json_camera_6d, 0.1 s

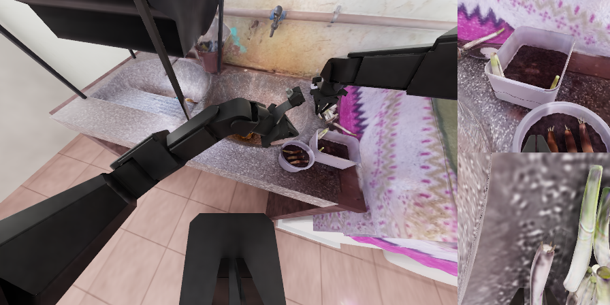R 383 -174 542, 18 59 79, 98 -15 -11, 12. L 182 -52 358, 93 20 32, -2 87 -50, 1. Base. Camera 398, 0 -50 -87
{"right": {"position": [0.383, -0.174, 0.542], "rotation": [-0.050, -0.796, 0.603, 0.982, -0.149, -0.114], "gripper": 0.012}, "left": {"position": [0.182, -0.052, 0.358], "rotation": [0.379, -0.454, -0.806, -0.019, 0.867, -0.497], "gripper": 0.001}, "base": [0.000, 0.000, 0.000]}

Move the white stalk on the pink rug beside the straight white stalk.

{"right": {"position": [0.386, -0.172, 0.533], "rotation": [0.024, -0.786, 0.618, 0.987, -0.080, -0.141], "gripper": 0.013}, "left": {"position": [0.182, -0.052, 0.357], "rotation": [0.380, -0.454, -0.806, -0.019, 0.868, -0.497], "gripper": 0.001}, "base": [0.000, 0.000, 0.000]}
